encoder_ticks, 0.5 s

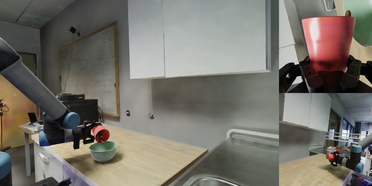R joints -171 -88 135 -46 114 -76, 493 114 137, 97 -26 -2, 4 22 -97, 63. Camera -48 -690 386, 75 66 -4, 66 -75 -2
107,1050,3588,1519,3348,1178,63

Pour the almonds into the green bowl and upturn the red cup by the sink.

68,1022,3606,1528,3311,1360,23
